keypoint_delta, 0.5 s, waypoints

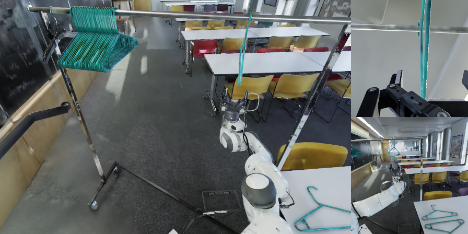R 294 445 814, 0 -100 2, -96 0 28, 87. Camera 994, 0 60 80, 100 1 0

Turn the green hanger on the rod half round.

R499501500505501501496501503
